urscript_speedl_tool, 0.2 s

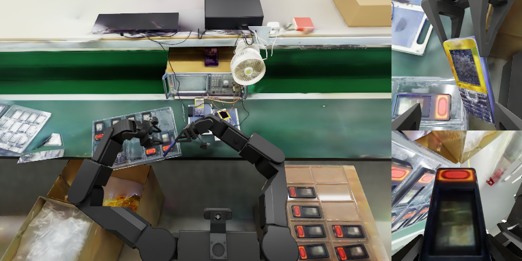R -104 952 605, -85 47 -22, -15 -63 -76, 53. L -189 920 594, 72 67 18, 24 1 -97, 64. Camera 1860, -2 83 56, 100 3 0

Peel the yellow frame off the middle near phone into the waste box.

speedl(in_tool([0.009, -0.002, -0.007, 0.01, 0.02, -1.94]), a=5) # right
rq_move(148) # right
speedl(in_tool([0.005, -0.001, 0.047, 0.02, 0.10, 0.00]), a=5) # left
rq_move(91) # left
